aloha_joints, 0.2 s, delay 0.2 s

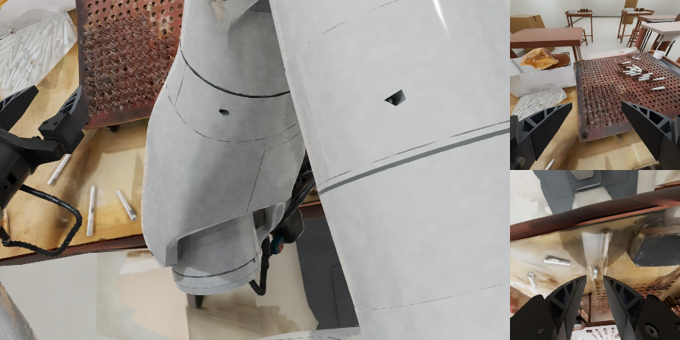R joints 5 -96 -42 -116 -5 50 56, 260 22 30, 40 -8 -92, 19 98 0, 27. L joints 117 -83 -125 -134 9 49 -55, 356 312 145, 78 -20 -59, -26 -97 0, 90. Camera 110 -236 709, 16 45 -88, -13 -88 -47
[2.038, -1.452, -2.185, -2.337, 0.158, 0.851, -0.964, 1.00, 0.085, -1.676, -0.738, -2.026, -0.086, 0.878, 0.971, 0.30]

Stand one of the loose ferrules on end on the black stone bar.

[2.038, -1.452, -2.185, -2.337, 0.158, 0.851, -0.964, 1.00, 0.047, -1.693, -0.757, -1.996, -0.093, 0.893, 0.960, 0.30]
